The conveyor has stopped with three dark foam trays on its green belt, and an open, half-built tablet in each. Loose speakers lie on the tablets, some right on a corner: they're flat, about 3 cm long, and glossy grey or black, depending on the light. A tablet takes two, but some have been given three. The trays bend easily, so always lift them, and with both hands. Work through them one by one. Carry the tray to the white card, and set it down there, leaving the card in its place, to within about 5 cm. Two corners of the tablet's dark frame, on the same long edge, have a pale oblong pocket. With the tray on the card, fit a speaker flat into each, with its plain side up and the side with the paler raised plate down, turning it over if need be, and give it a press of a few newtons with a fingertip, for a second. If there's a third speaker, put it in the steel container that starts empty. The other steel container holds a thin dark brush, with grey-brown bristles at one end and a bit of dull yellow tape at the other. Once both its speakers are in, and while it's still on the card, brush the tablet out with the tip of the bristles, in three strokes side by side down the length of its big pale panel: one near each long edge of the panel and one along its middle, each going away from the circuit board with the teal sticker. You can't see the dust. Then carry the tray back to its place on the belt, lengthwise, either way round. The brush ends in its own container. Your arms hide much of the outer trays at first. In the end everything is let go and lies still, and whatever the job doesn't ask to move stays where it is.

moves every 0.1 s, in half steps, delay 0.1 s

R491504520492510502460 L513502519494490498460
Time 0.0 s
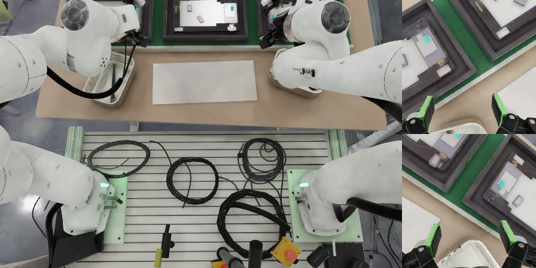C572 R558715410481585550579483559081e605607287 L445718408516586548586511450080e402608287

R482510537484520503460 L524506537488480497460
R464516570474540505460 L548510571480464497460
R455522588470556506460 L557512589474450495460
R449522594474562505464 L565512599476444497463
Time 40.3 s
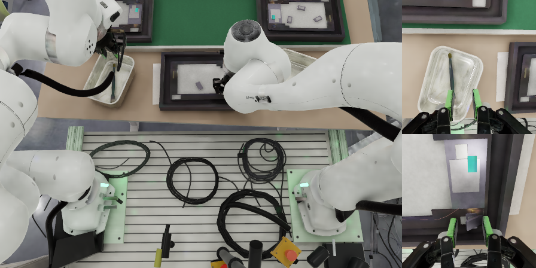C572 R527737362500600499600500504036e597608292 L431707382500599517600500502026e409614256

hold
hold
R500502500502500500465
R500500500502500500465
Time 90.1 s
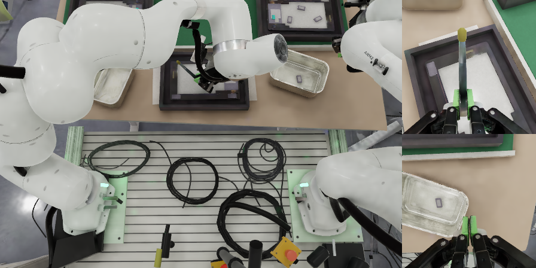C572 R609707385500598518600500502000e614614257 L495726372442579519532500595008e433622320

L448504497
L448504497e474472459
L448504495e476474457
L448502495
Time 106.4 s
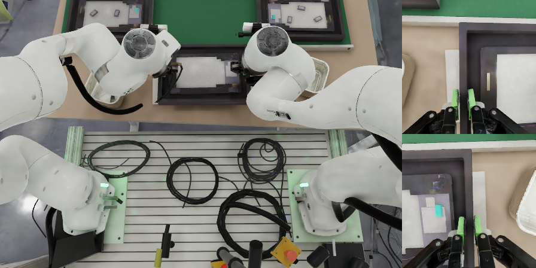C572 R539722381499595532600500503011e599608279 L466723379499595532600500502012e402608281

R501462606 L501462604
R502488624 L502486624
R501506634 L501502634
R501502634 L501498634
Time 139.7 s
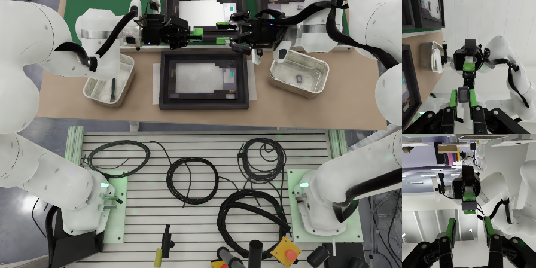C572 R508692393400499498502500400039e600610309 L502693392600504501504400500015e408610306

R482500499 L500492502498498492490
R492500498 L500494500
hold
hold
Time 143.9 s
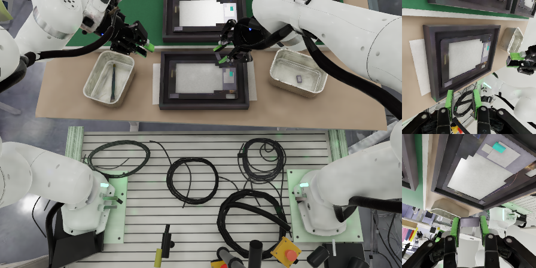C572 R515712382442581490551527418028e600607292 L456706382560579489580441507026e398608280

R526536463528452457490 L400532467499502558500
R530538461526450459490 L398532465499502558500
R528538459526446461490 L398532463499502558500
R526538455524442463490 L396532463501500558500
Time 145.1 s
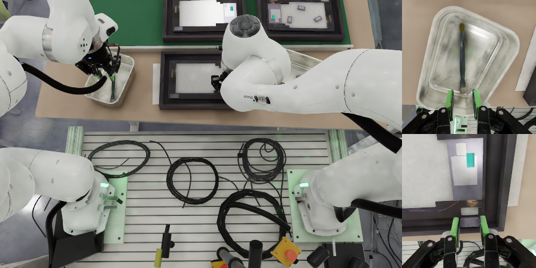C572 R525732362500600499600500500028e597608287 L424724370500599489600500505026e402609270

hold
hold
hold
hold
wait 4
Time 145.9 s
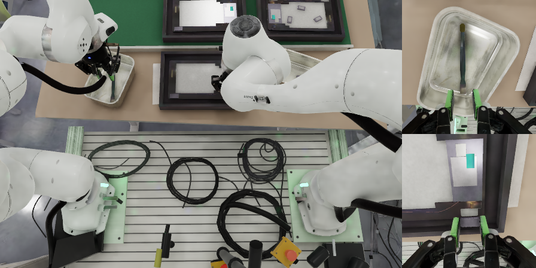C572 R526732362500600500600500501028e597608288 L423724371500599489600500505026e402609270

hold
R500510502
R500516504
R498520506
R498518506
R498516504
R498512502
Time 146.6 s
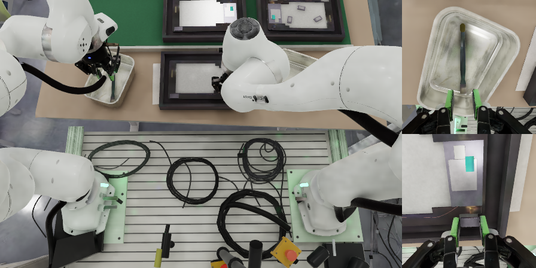C572 R526735363500600500600500501028e596608290 L423724371500599489600500505026e402609270

R496510502
R496508500
R496508500
R498506498
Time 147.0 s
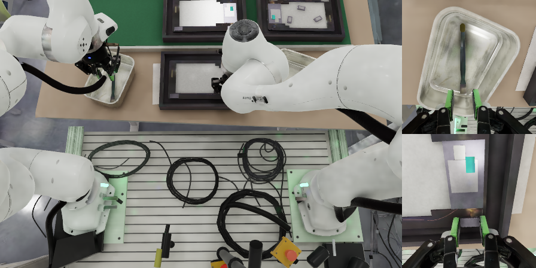C572 R526737362500600500600500501028e596608291 L423724371500599489600500505026e402609270

R498504500
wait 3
R496500500
R496500500
hold
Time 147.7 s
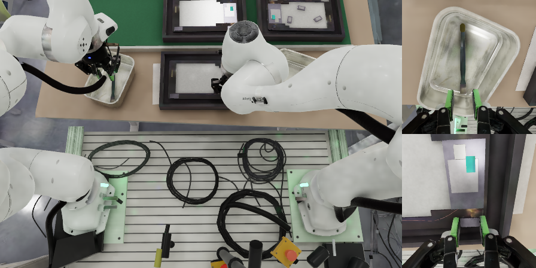C572 R525737362500600500600500501028e596608292 L423724371500599489600500505026e402609270

R498502500
hold
hold
hold
hold
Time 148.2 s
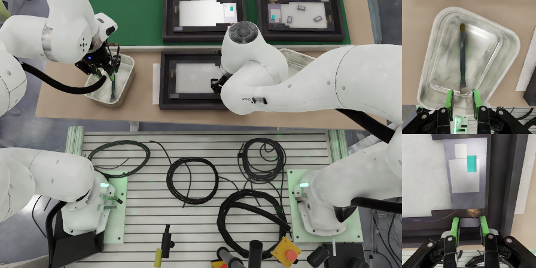C572 R525738362500600500600500501028e595608292 L423724371500599489600500505026e402609270

R500498500500498500514
R500498500500498500508
R500492500500500500508
R502486500
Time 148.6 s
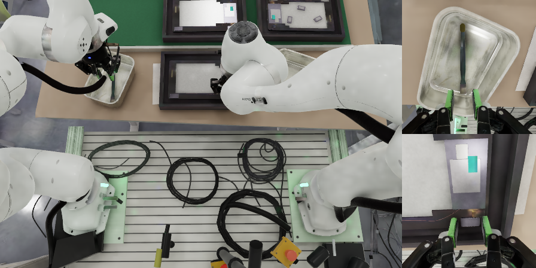C572 R525737362500600500600500501035e596608291 L423724371500599489600500505026e402609270

R502488498
R502494498
hold
hold
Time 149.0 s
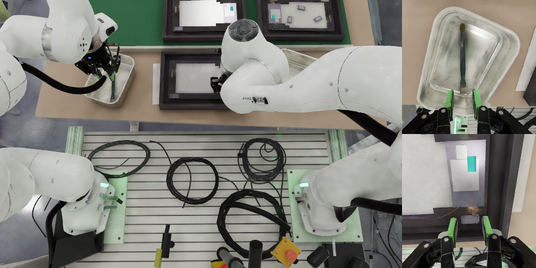C572 R525735363500600500600500501035e596608290 L423724371500599489600500505026e402609270

R500504500500498500465
R502504502500500500465
R502504502500500500468
R502504502500500500477
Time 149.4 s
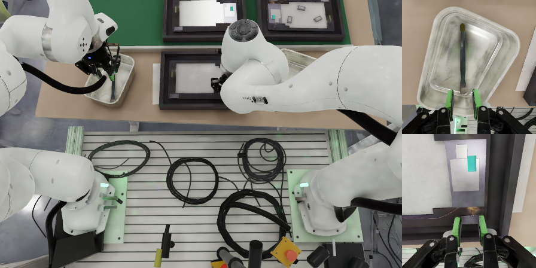C572 R525736363500600500600500501015e596608291 L423724371500599489600500505026e402609270

R500506502500500500485
R500508502500500500494
R500508502
R500506502
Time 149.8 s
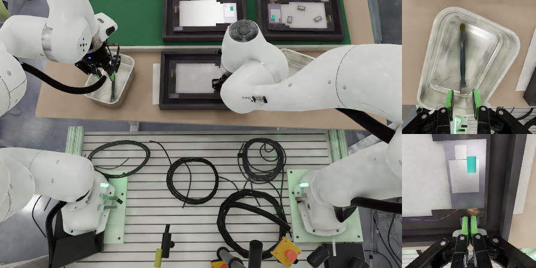C572 R525737362500600499600500501001e595608292 L423724371500599489600500505026e402609270

R500504502
R500504502
R500504502
R500504502
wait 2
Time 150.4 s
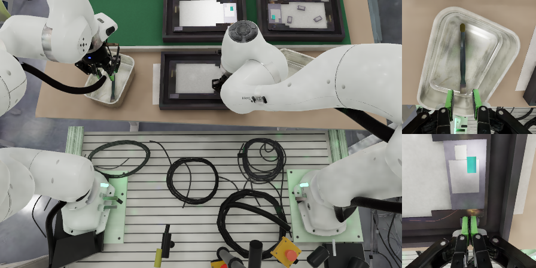C572 R525737363500600500600500501001e596608291 L423724371500599489600500505026e402609270

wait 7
R502484502
R504468502
R540450510502500500500
R573446514504500500500
R609454522506500500500
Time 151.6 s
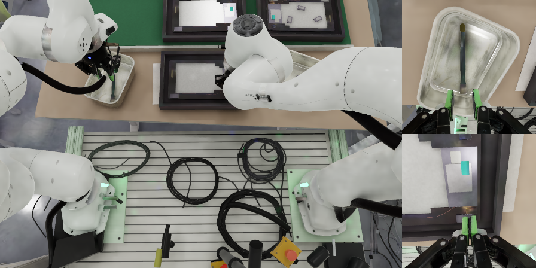C572 R532730366500600502600500501001e600608284 L423724371500599489600500505026e402609270

R617462522506498500500
R621464526506498500500
R621462528506498500500
R621462526506500500500
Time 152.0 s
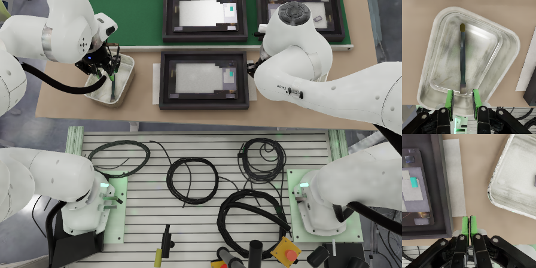C572 R557722372500600507600500501001e607610270 L423724371500599489600500505026e402609270

R621462526506500500500
R621462526506498500500
R619462524506498500500
R619464526506498500500
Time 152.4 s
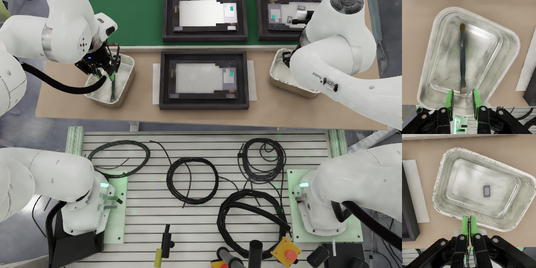C572 R582715378500599512600500501001e611612261 L423724371500599489600500505026e402609270

R617464526506498500500
R601468521504500500500
R585470518504500500500
R556480511
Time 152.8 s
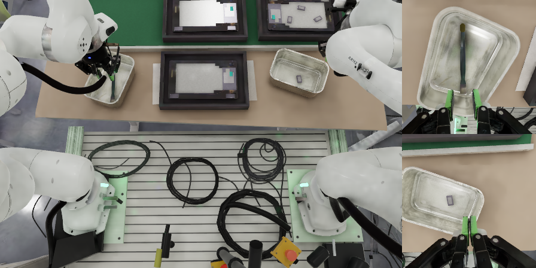C572 R604708384500599517600500501001e611614257 L423724371500599489600500505026e402609270

R538486508
R514494501
R504496500
hold
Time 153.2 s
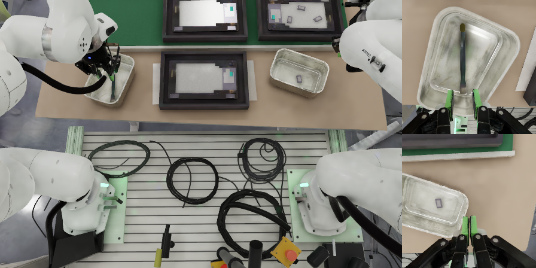C572 R609707385500598517600500501001e611614257 L423724371500599489600500505026e402609270

hold
hold
hold
hold
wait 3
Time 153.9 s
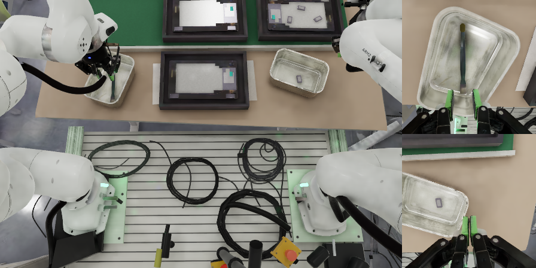C572 R609707385500599517600500502001e612614257 L423724371500599489600500505026e402609274

L500528498484500499494
L500552496472502499494
L502548504476502497495
L504532506492500498500
L502520496
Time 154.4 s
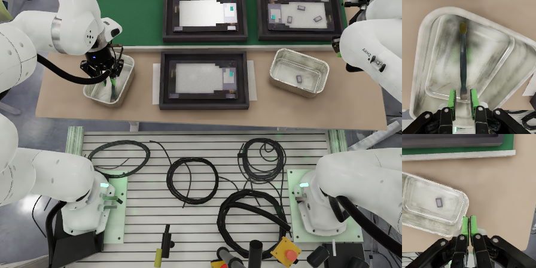C572 R609707385500599517600500502001e612614257 L423733371501597475600500505020e403608286

L500530494500500500500
L502528500
L502520502
L502514502
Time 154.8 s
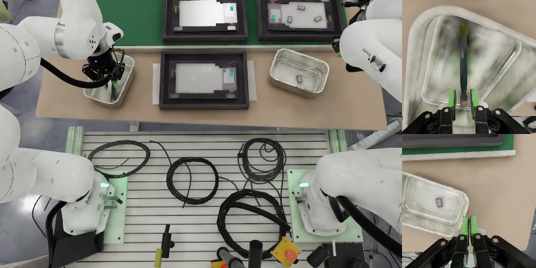C572 R609707385500599517600500502001e612614257 L423738370501597475600500505020e404608288

L502516500498500500500
L502516500
L502516502
L500512500
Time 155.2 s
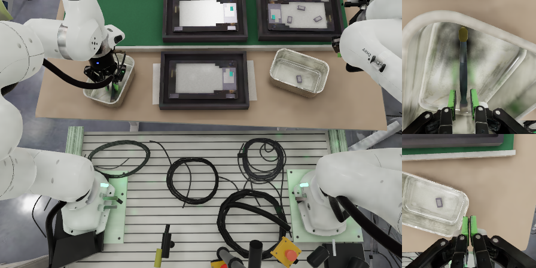C572 R609707385500599517600500502001e612614257 L423741370501597474600500505020e404608291

L500506498
hold
hold
hold
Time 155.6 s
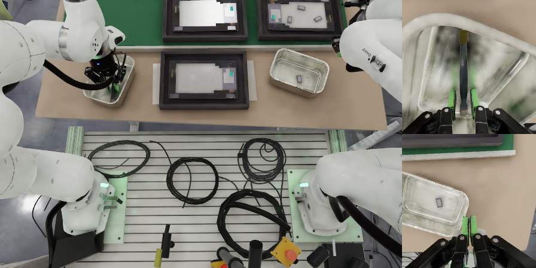C572 R609707385500599517600500502001e612614257 L423742370501597474600500505020e404608292

L500500500500502498479
L500500500500502498479
L502498500500500500481
L500496500500500500491
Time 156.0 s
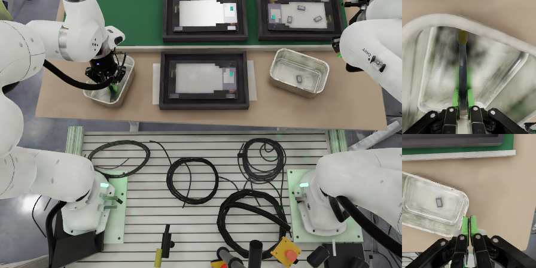C572 R609707385500599517600500502001e612614257 L423742370501597474600500504008e404608291

L500466500500500500492
L500438500500500500492
L514406499502494504492
L528400497502488508492
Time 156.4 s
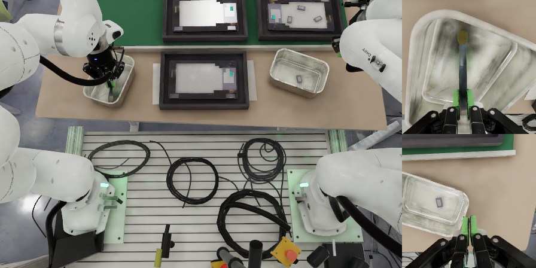C572 R609707385500599517600500502001e612614257 L424731370501597475600501507008e404608285

L574426498507472524492
L606452499512456537492
L630472499520450541492
L622468504522448537492
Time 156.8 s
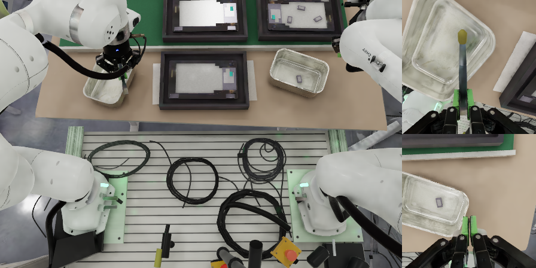C572 R609707385500599517600500502001e612614257 L444719370486597483592520535008e406608281

L614466508524450535492
L574482504513472523492
L578484504515470523492
L584494506525458523492
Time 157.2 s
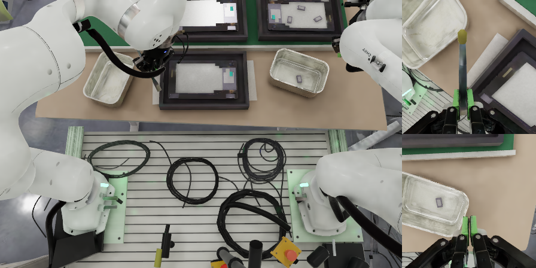C572 R609707385500599517600500502001e612614257 L461714371472595490572528563008e412609289

L586496500521472521492
L582508500519472521492
L537506514513476513492
L582508504523474517492
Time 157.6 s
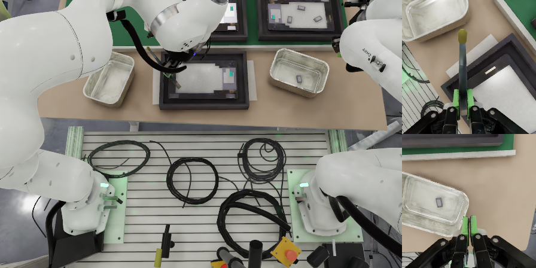C572 R609707385500599517600500502001e612614257 L479714371459591497554526580008e418611301

L552506499517478513492
L582508502525472519492
L600514507537458522492
L632520505545456526492
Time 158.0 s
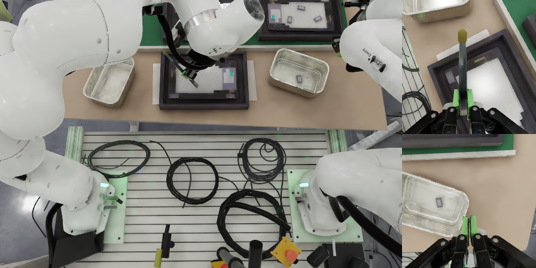C572 R609707385500599517600500502001e612614257 L495716371449586505530512595008e428619315

L592528503529472518492
L541526512514486509492
L503518514504494500492
L502520502
